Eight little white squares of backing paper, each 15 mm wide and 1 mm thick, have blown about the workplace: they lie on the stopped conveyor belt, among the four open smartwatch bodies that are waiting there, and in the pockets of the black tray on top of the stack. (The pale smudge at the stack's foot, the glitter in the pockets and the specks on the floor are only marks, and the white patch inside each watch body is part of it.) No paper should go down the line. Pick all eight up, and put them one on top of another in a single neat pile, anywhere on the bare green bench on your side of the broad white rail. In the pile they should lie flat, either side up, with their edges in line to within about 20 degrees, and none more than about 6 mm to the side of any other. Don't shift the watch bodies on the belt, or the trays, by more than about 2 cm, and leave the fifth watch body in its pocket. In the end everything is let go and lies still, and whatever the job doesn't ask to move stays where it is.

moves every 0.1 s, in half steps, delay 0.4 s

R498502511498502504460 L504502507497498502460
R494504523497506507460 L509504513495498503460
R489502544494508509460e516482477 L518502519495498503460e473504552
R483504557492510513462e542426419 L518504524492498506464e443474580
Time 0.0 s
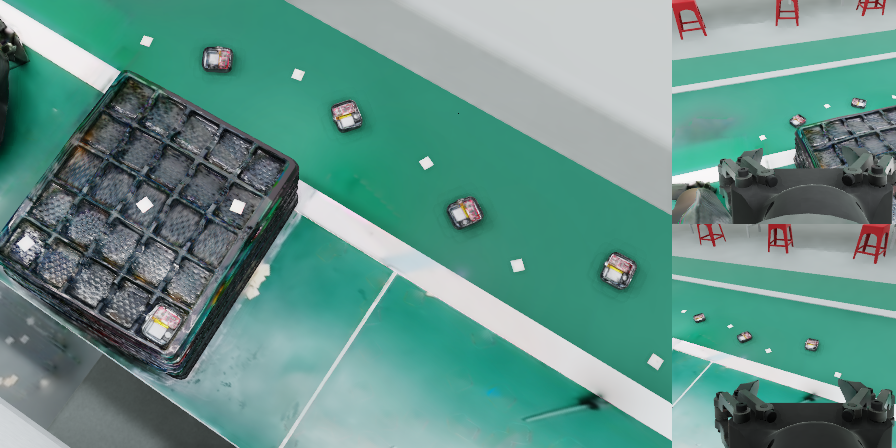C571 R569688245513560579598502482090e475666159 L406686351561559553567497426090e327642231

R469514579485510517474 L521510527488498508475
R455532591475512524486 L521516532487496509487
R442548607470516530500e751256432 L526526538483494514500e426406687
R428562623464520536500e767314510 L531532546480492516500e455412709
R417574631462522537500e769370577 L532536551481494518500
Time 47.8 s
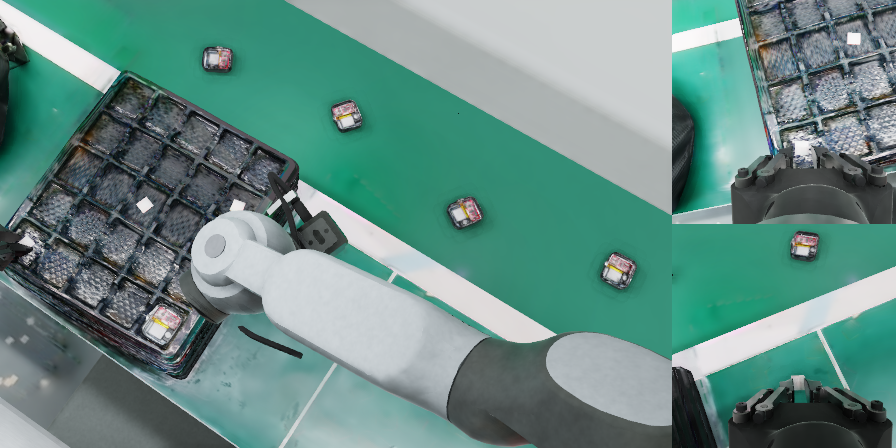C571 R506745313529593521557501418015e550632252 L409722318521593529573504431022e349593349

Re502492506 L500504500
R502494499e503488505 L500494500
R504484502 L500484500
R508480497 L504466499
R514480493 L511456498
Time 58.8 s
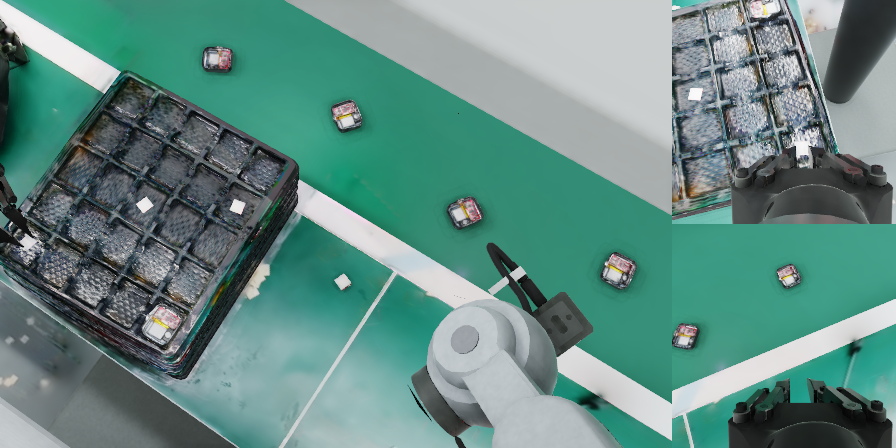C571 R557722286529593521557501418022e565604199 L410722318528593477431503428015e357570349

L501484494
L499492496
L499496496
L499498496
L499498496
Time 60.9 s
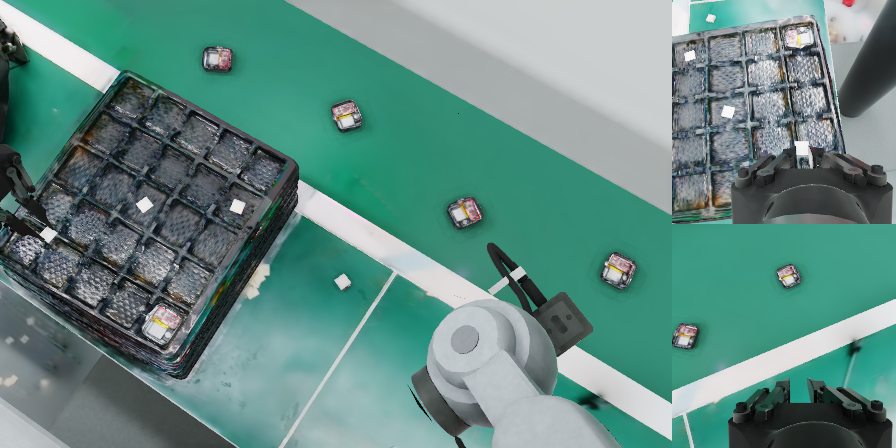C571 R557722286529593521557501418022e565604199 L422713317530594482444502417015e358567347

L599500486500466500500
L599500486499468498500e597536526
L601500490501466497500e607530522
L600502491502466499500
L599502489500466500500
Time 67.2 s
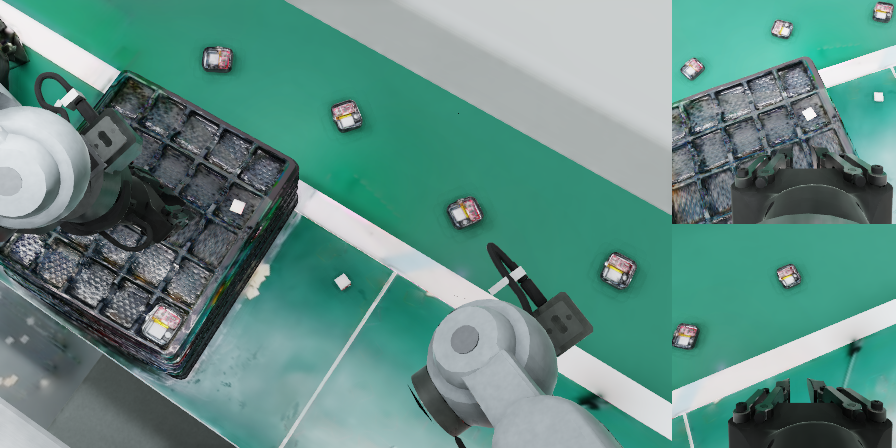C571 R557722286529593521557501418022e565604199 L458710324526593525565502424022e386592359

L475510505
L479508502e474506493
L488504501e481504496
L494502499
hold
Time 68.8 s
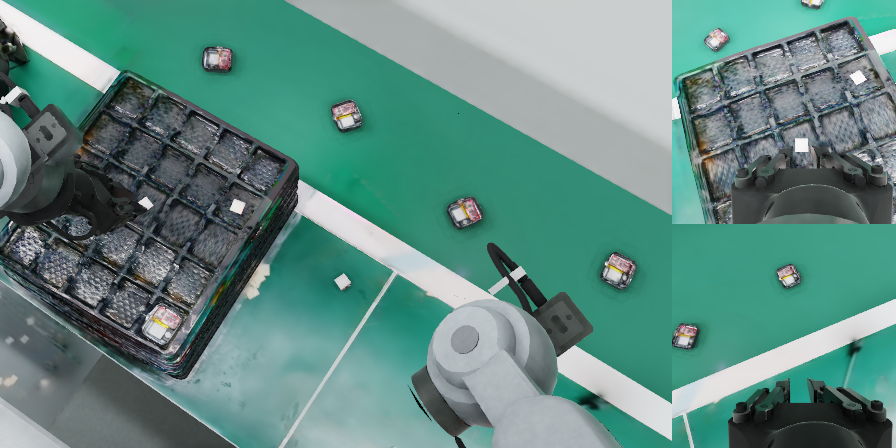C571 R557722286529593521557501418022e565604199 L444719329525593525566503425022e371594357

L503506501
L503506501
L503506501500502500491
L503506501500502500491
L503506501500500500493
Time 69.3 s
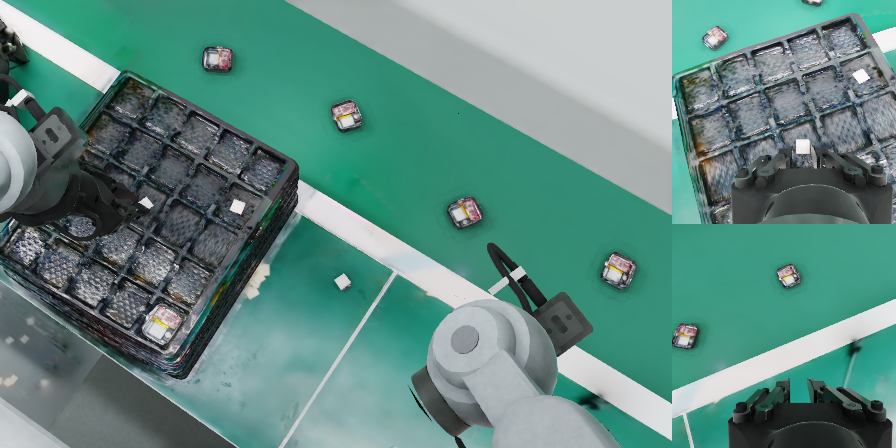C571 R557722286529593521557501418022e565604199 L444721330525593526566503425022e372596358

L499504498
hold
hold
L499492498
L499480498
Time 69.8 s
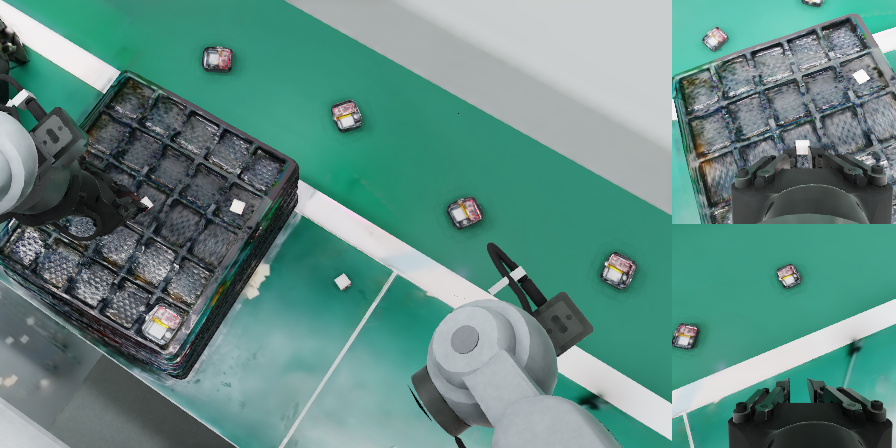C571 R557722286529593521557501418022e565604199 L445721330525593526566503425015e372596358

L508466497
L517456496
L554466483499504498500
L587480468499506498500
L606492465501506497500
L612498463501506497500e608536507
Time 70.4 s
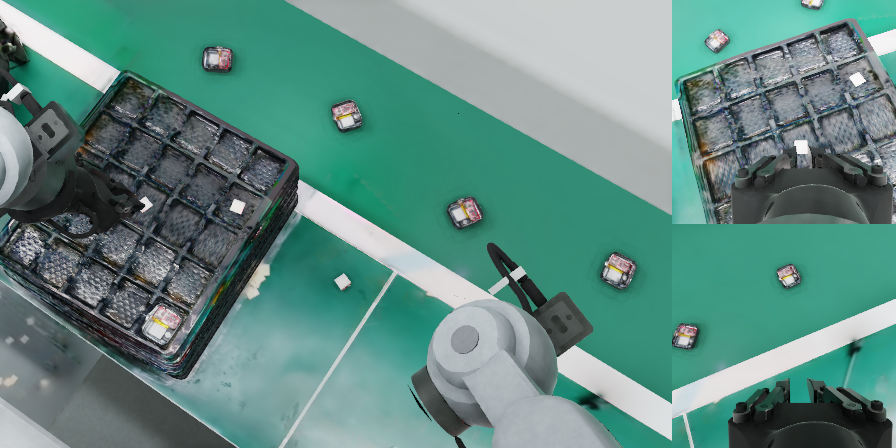C571 R557722286529593521557501418022e565604199 L445716329524594525566503425015e373594358

L612500463e607536498
L613500460499504498500
L611516464
L606530467501504497500
L589558471499504498500
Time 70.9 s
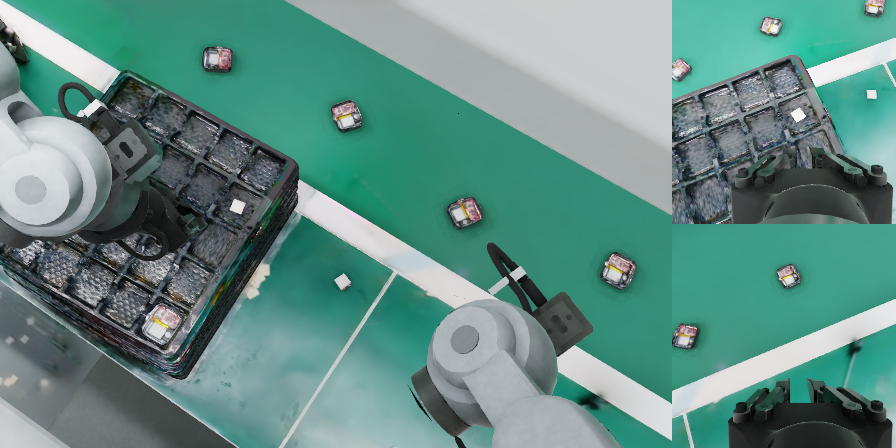C571 R557722286529593521557501418022e565604199 L467713320526594523562502422015e393597359

L577580475499504498500
L552584487
L532576493500502500500
L519558499e531524482
L513544498e528512484
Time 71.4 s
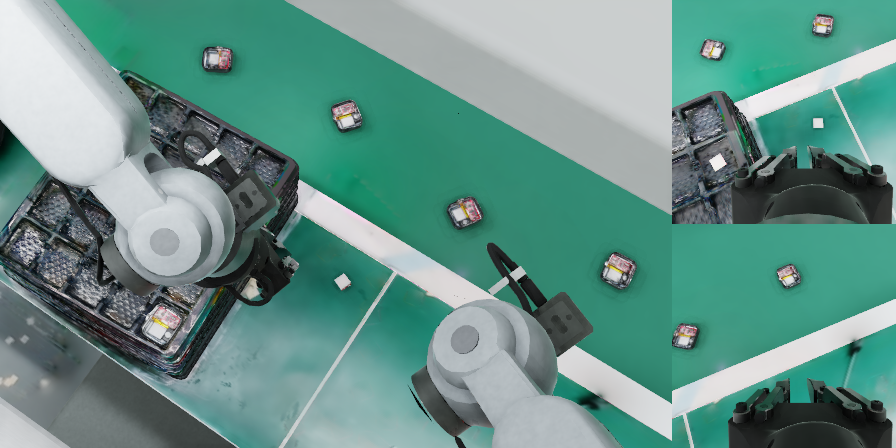C571 R557722286529593521557501418022e565604199 L493721310529593521559500419015e417607354

L512528499
L509522499
L506510498
L504502499
hold
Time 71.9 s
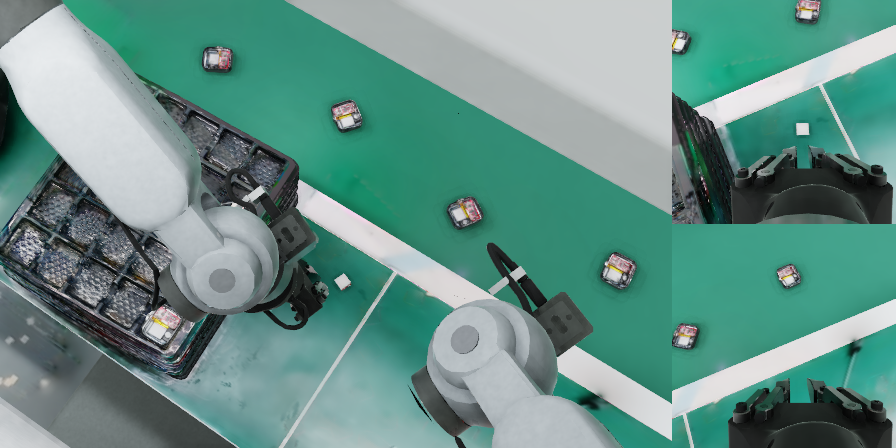C571 R557722286529593521557501418022e565604199 L499736308529593520557500418015e427616349

hold
L497482502500500500509
L492464503500500500509
L481436508500498500506
L471418507501496502500
L451410514502496499500
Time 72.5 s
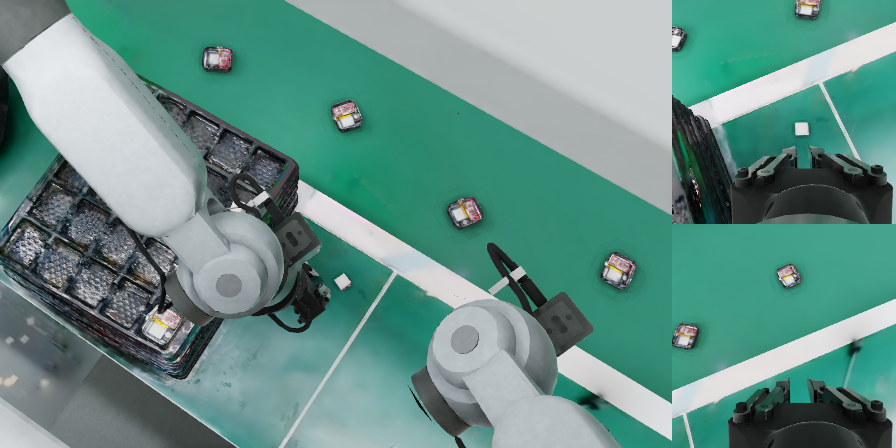C571 R557722286529593521557501418022e565604199 L500737308529594520558500418017e427615349

L436412516502496499500
L410438524501494502500
L403456524
L389482532499496503500
L390492530500494500500
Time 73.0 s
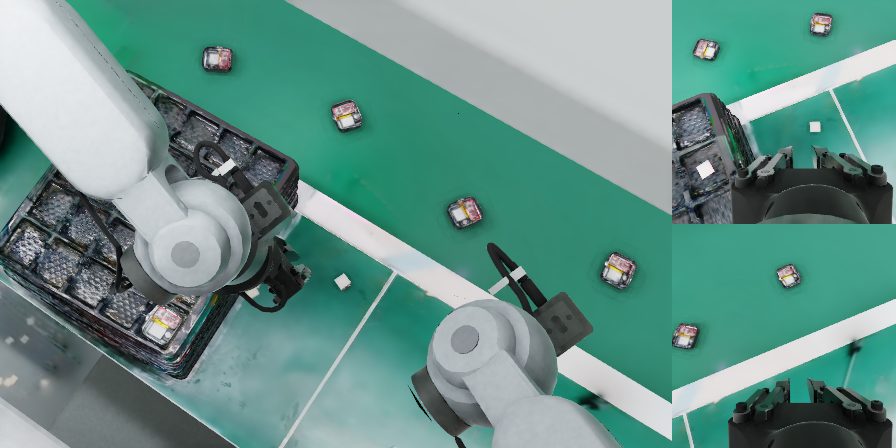C571 R557722286529593521557501418022e565604199 L491721311528593522560501420022e419606354

L388498530501494502500
L385500527499494503500
L405500523
L419500519499496503500
L442498515e427494489
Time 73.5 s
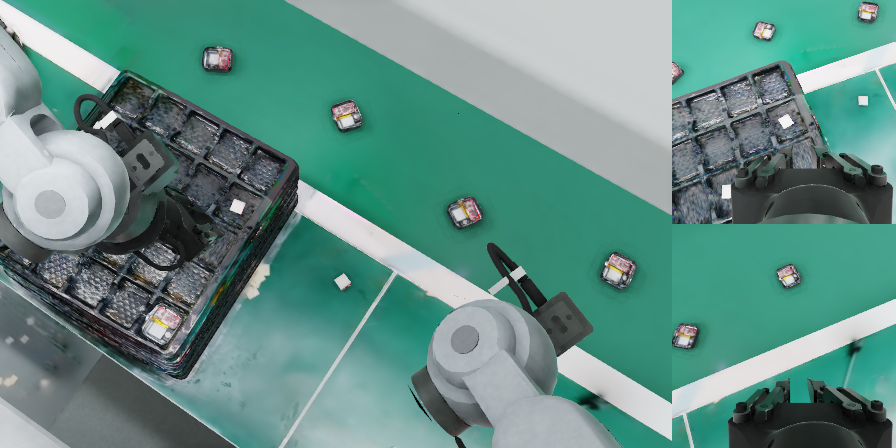C571 R557722286529593521557501418022e565604199 L466713320527593525564502423022e395596359

L457498512e439498488
L471500507
L477500506
L489498502
hold
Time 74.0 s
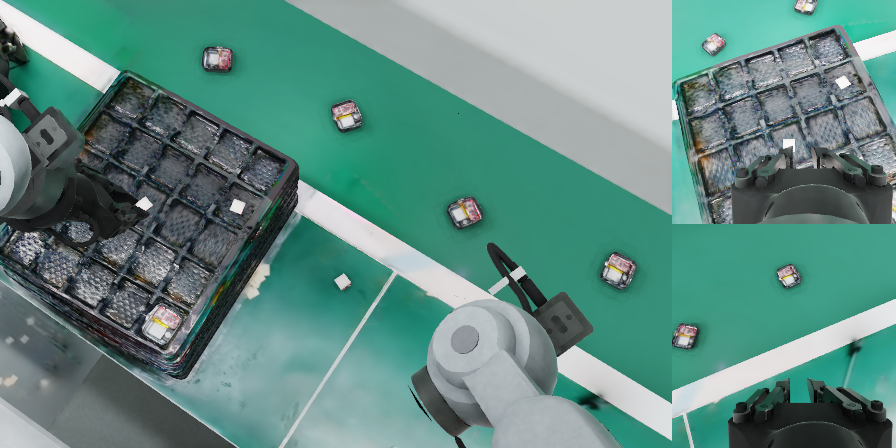C571 R557722286529593521557501418022e565604199 L445713326524594526566503425022e373592358

hold
hold
L505508504
L508516509
L511524512
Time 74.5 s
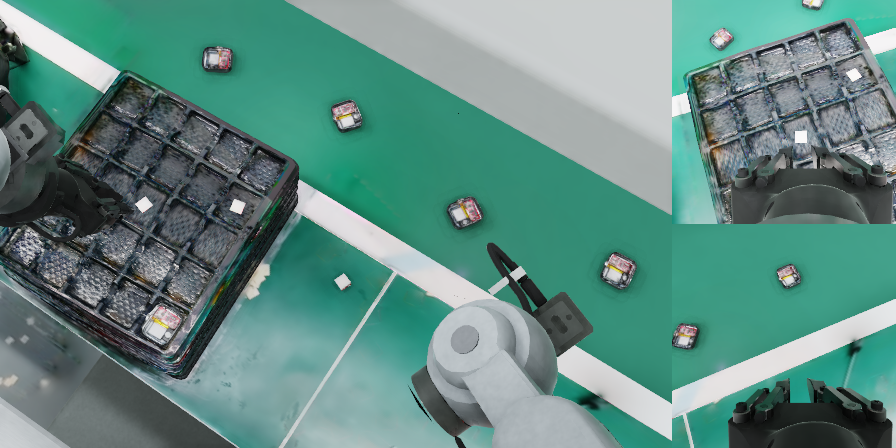C571 R557722286529593521557501418022e565604199 L442713327524594525566503425023e367592356

L513526513
L512522511
L508518509
L506514506
L505510504
L504508502
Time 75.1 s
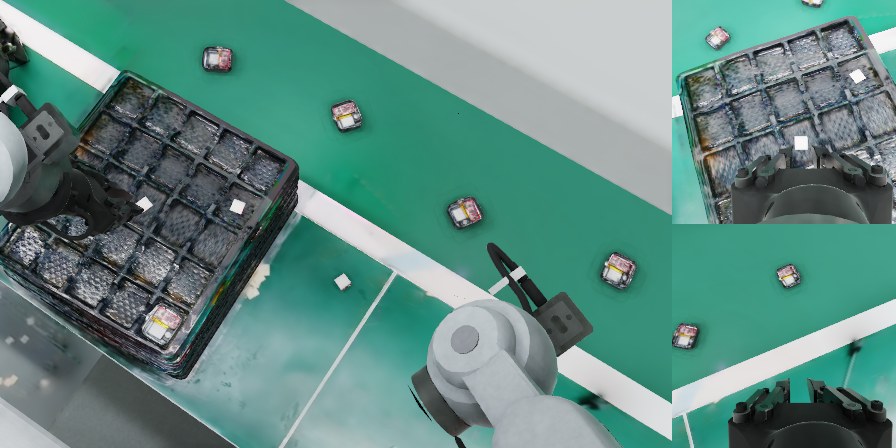C571 R557722286529593521557501418022e565604199 L444718329524594525566503425023e370594357

L503506501
L501506502
L501506502
L501504502
L501504502
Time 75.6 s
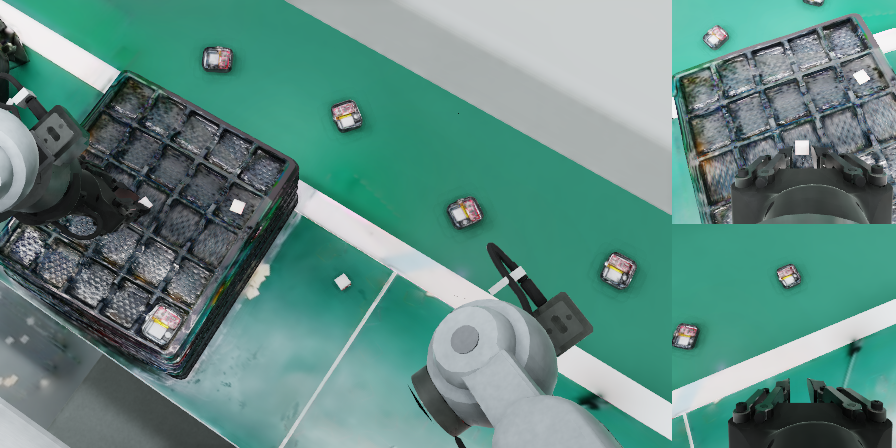C571 R557722286529593521557501418022e565604199 L444720330524594525566503425023e372595358

L501504502
L501504502
L501504502
L501504502
L501504502
L501504502
L501504502
L501504502
L501504502
L501504502
L501504502
L501500502
L501496502
L501498502
L500500500
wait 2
L500504500
L500504500
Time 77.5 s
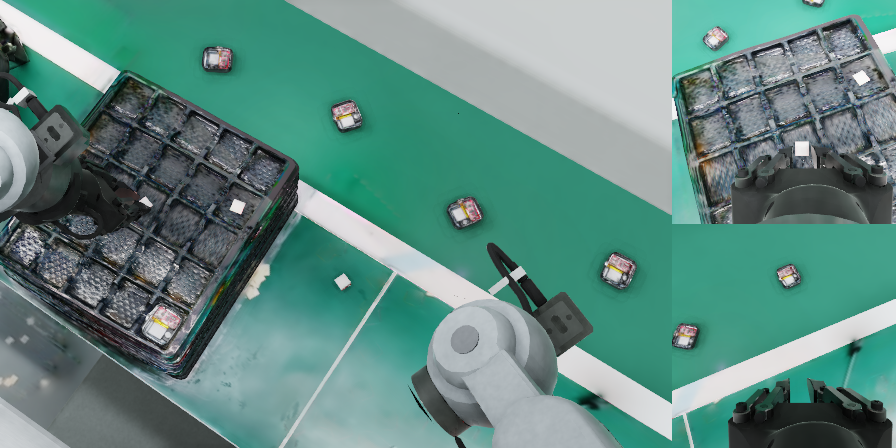C571 R557722286529593521557501418022e565604199 L445720330524594525566503425023e372595358

L500504500
L500504500
L500504500502502499491
L500506500502502499491
L500506500500500500493
L502504499
L501504497
L501504497
L501498497
L501492497
L501484497
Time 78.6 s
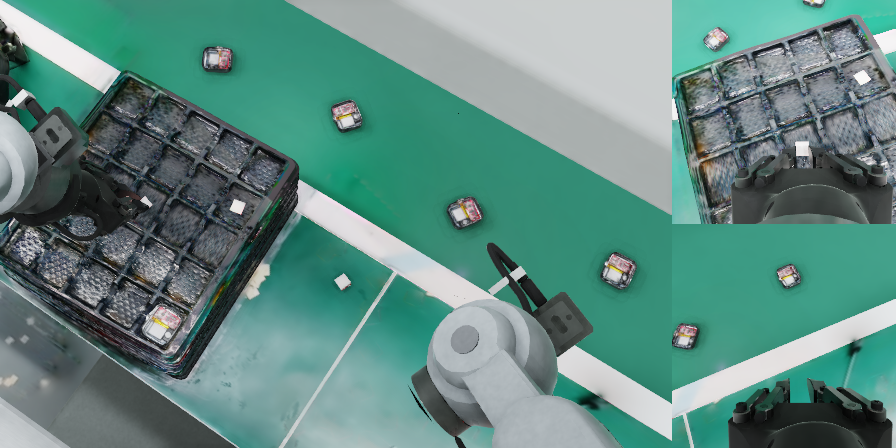C571 R557722286529593521557501418022e565604199 L445721330525593526566503425016e372596358

L501478502
L501480502
L501484502
L501492502
hold
hold
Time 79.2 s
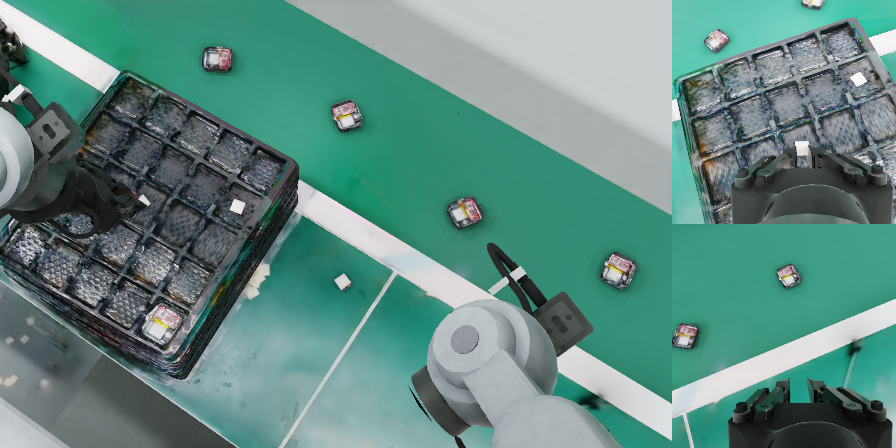C571 R557722286529593521557501418022e565604199 L445718329525593526566503425015e371594357

hold
L499488503
L498478501
L511468495
L522464490
L560474479499504498500
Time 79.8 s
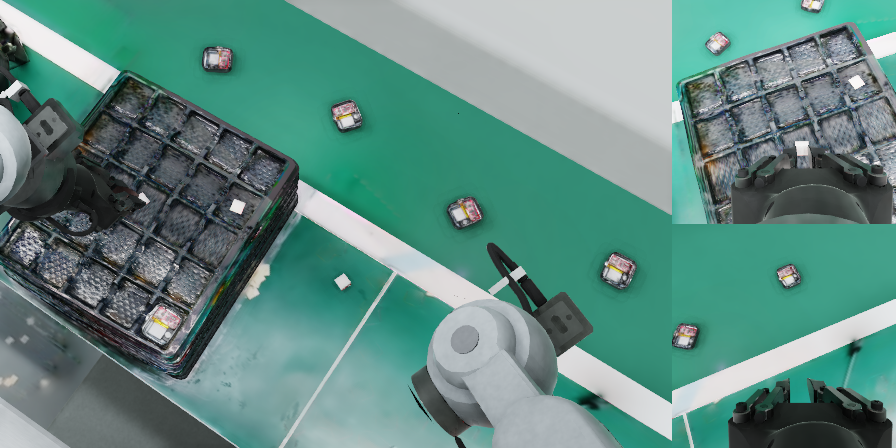C571 R557722286529593521557501418022e565604199 L445716330525593526566503425015e371593357

L589488467499506498500
L606496465501506497500
L611500461501506497500
L613506460499506498500
L611510461499506498500e604540490
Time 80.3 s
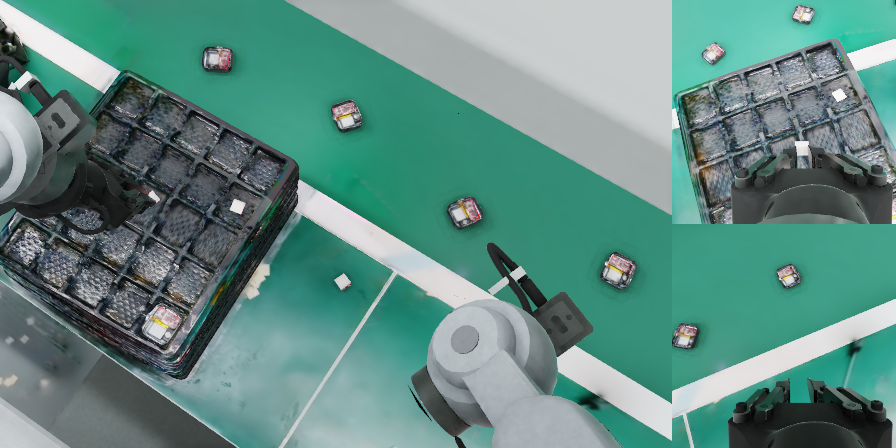C571 R557722286529593521557501418022e565604199 L452710326525594525565503424015e377591358

L605532466e598550485
L597554466499504498500
L580578472
L568592479499504498500
L548588485
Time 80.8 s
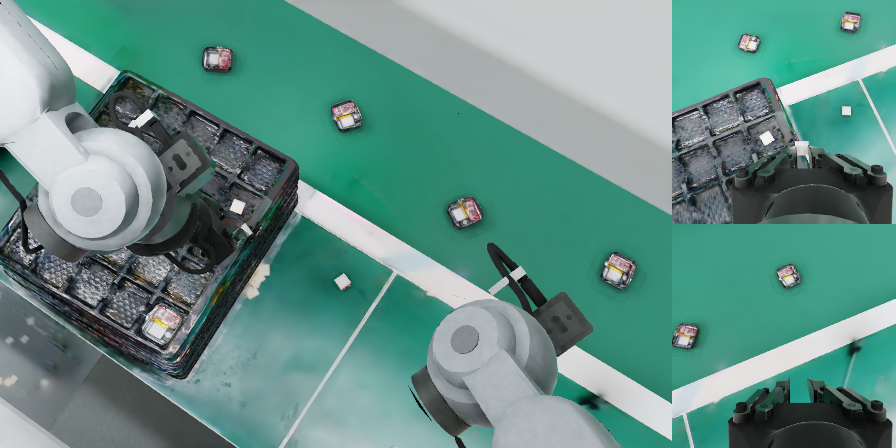C571 R557722286529593521557501418022e565604199 L479711316527594523561502421015e405598358

L533576492500502500500
L524556493
L516544494500502500500e528516484
L514530495e524506486
L509522499
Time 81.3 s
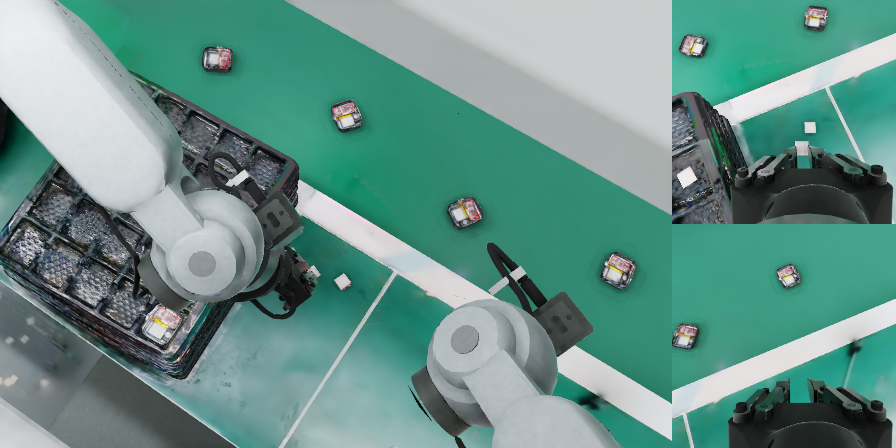C571 R557722286529593521557501418022e565604199 L497730310529593521558500419015e423612351

L506510498
L502504496
L503502498
hold
L502500496
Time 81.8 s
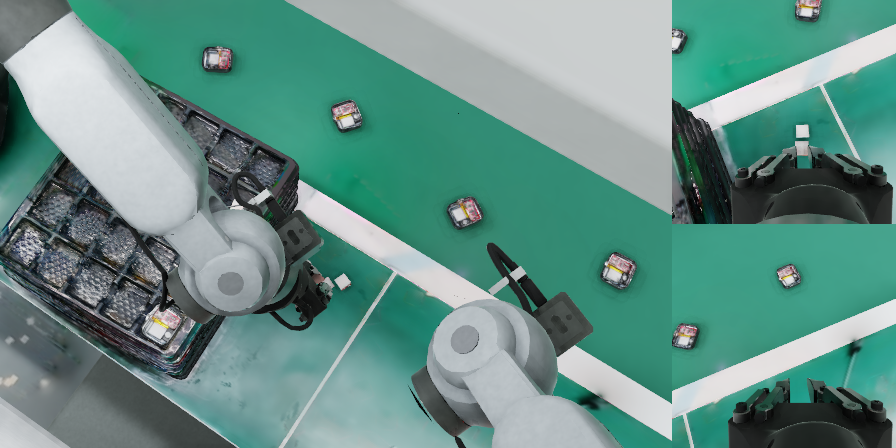C571 R557722286529593521557501418022e565604199 L500739309529593520558500418015e428617348

hold
hold
hold
hold
L509508506
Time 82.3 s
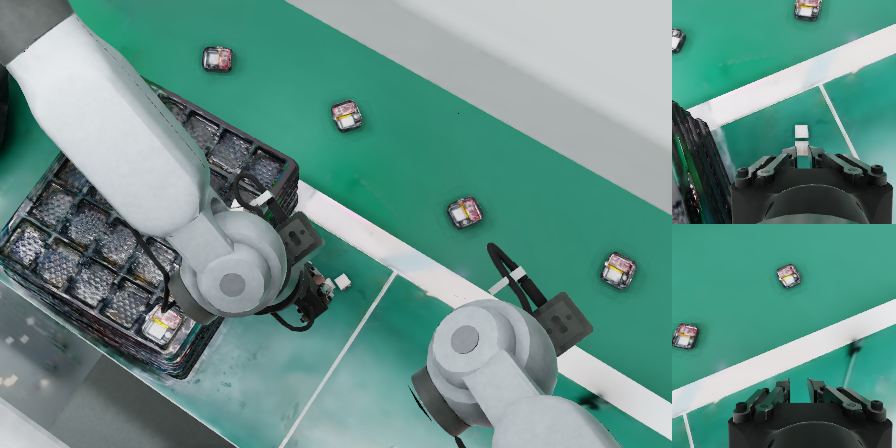C571 R557722286529593521557501418022e565604199 L501739308529593520558500418015e429618348

L518516512
L520518518
L520518518
L514516514
L509514510
L503512505
L502508503
L501504502e508494497
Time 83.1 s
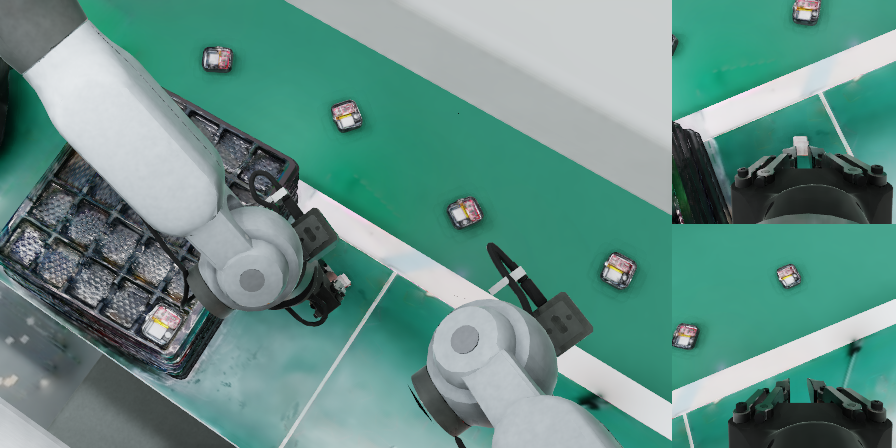C571 R557722286529593521557501418022e565604199 L505743311530593520557500418015e430619346

Le506492498
L501500504
L501500504
L501500504500500500509
L501500504500500500509
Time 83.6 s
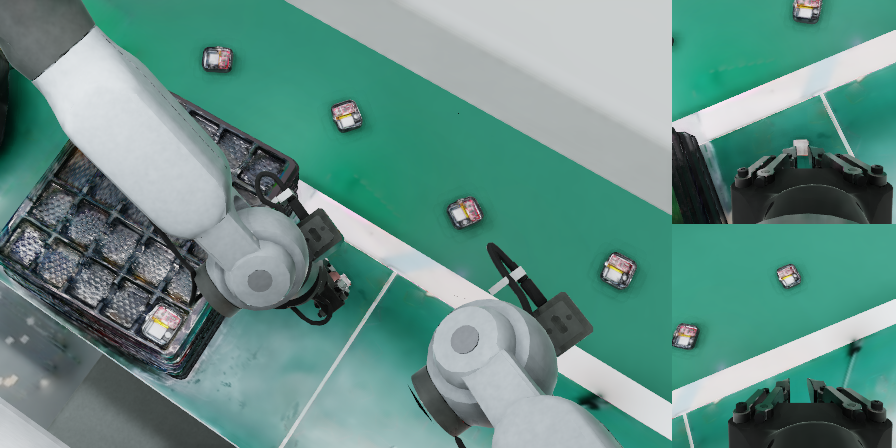C571 R557722286529593521557501418022e565604199 L506745311529593520557500418015e431620346

L499500503500500500506
hold
hold
hold
hold
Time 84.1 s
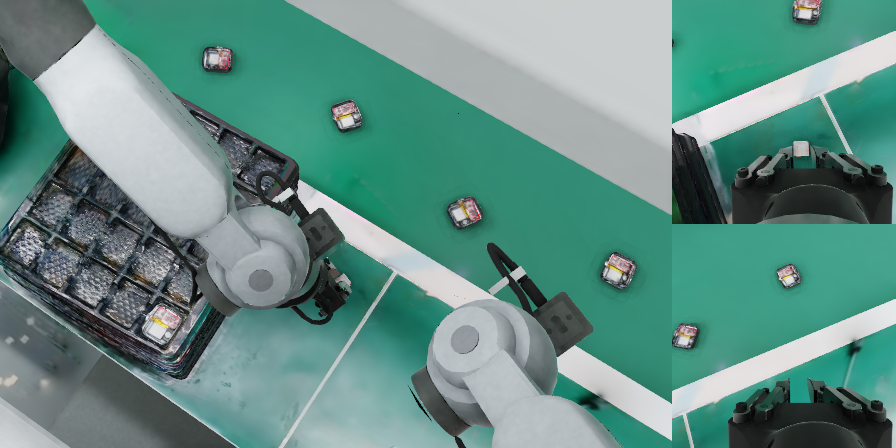C571 R557722286529593521557501418022e565604199 L506745311530593520557500418022e432619346

L498490501
L497480502
L489466505501494502500
L482456505501488502500
L472434509500480500500
L460418512501472502500
L454408514501468502500
L448406513500468500500
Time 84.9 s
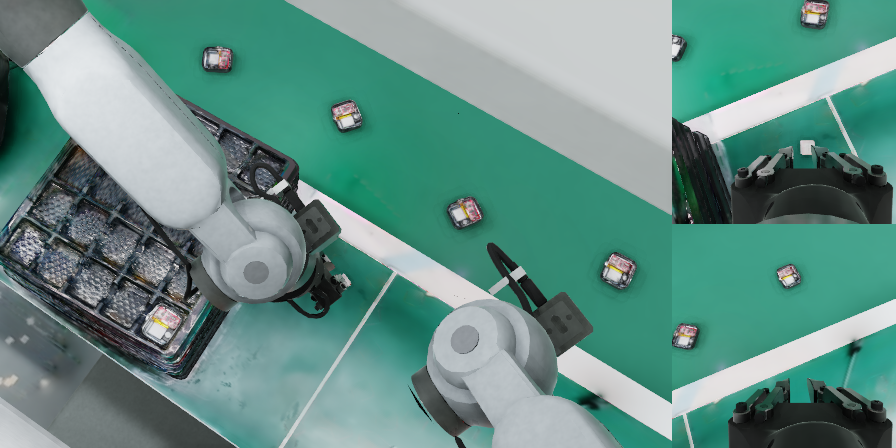C571 R557722286529593521557501418022e565604199 L504740313528594522560501420022e430616347

L432420521503466501500
L422436524501466502500
L422468521499472503500
L432492524501478502500
L445504515501484502500
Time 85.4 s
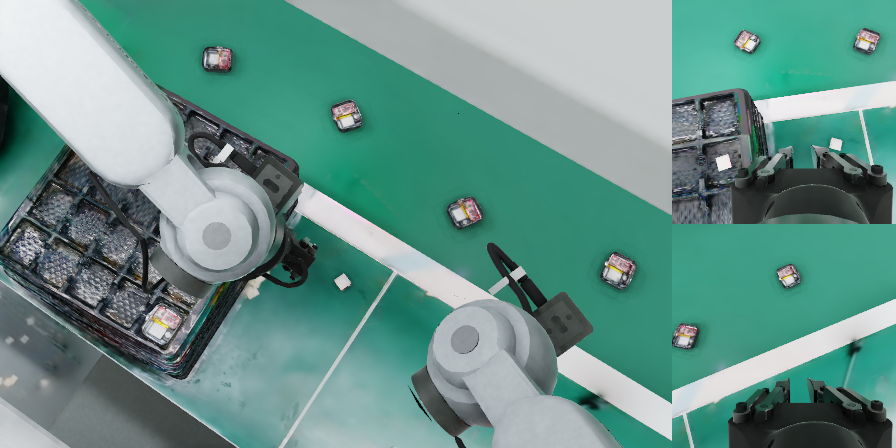C571 R557722286529593521557501418022e565604199 L490717320518593531582503443022e419607354

L458504514501488502500
L472504509500494500500
L478504507e492486503
L489502502e501486502
hold
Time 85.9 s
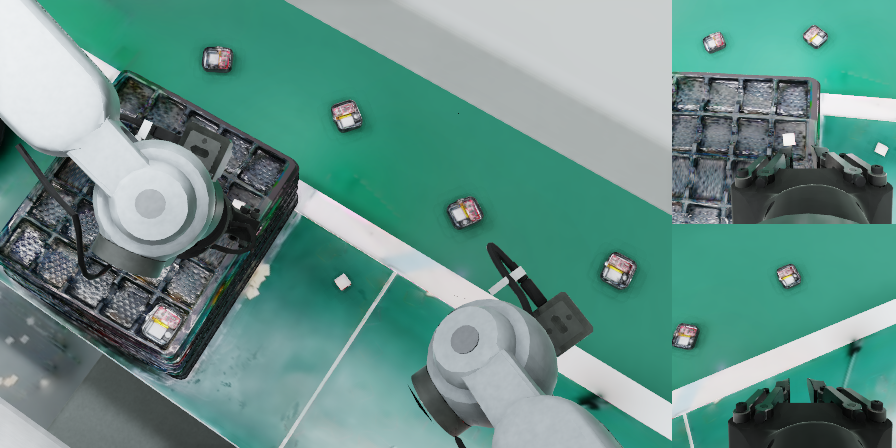C571 R557722286529593521557501418022e565604199 L475714325511593534591505459022e409603357

hold
hold
hold
hold
hold
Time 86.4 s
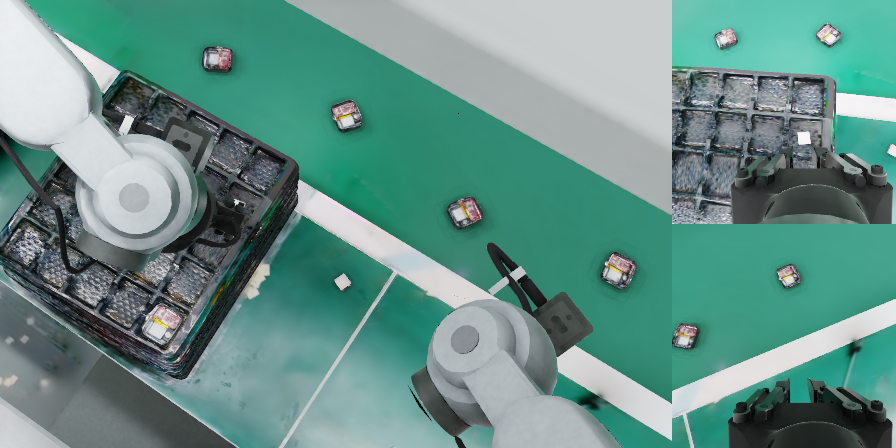C571 R557722286529593521557501418022e565604199 L471714326510593534592505460022e407602358

L503508505500496500500
L507516510500492500500
L507524514500492500500
L509524513500492500500
L505522511501492502500
L504518509
L502514506
L501512504
L500510500
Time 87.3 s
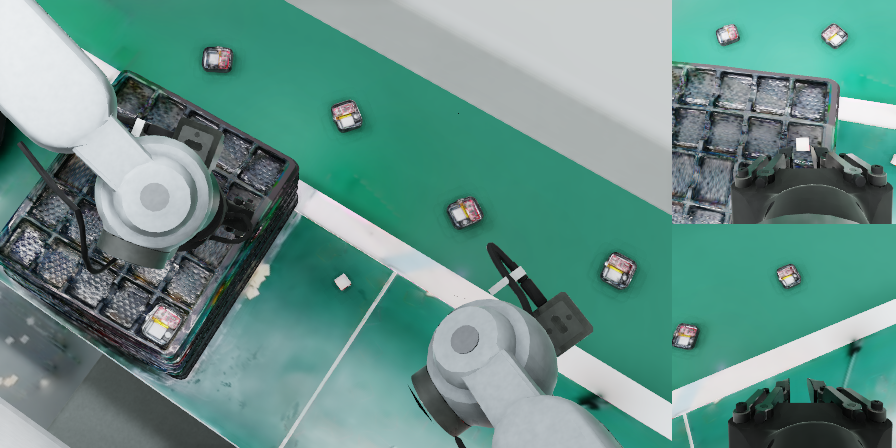C571 R557722286529593521557501418022e565604199 L473719328508593535594505466022e408604357

L500508500
L500506500
L501506502
L501504502
L501504502
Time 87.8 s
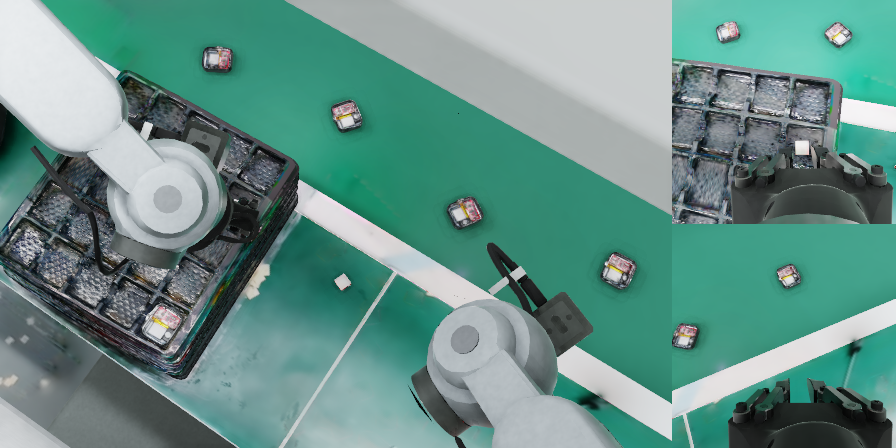C571 R557722286529593521557501418022e565604199 L473722329507593535594505467022e409606357

L501504502
L501504502
L501504502
L501504502
L501504502
L501504502
L501504502
L501504502
L501504502
L501504502
L501504502
L501500502
L501496502
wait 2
L500502500
hold
L498504501
L500504500
L500504500
L500504500
L500506500500498500491
L500506500500498500491
L500506500500500500493
L500504500
L500504500
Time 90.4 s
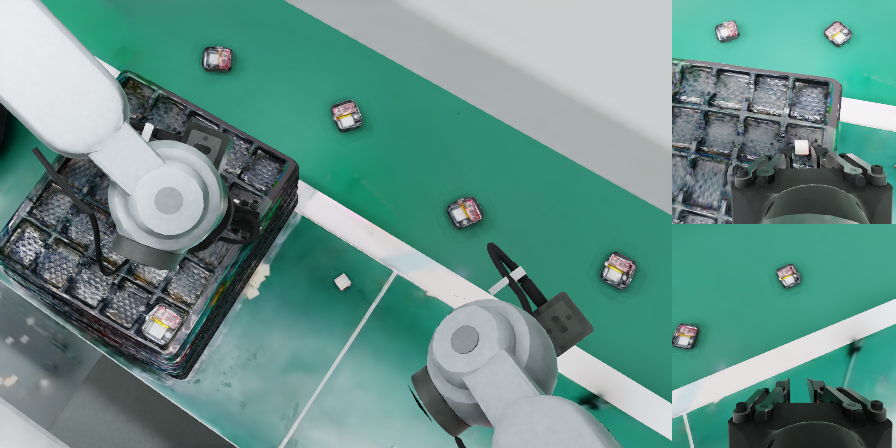C571 R557722286529593521557501418022e565604199 L473722329507593535594505467022e409607357

L500504500
L500496500
L500486500
L503470498499502498500
L507458496499504498500
L529462478499516498500
L549470462499526498500
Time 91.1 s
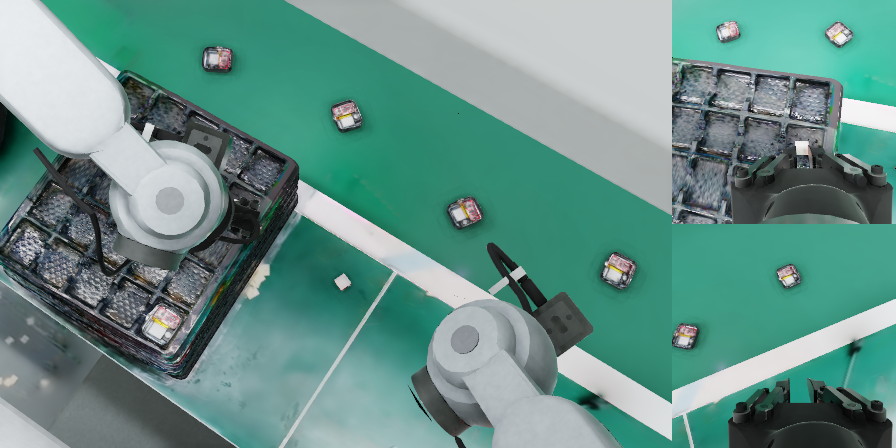C571 R557722286529593521557501418022e565604199 L473722329507593536594506467015e410606357

L563490450499532498500
L570506450498534497500
L564534455498532497500
L554554461499532498500e538542482
L541572468499532498500e531548482
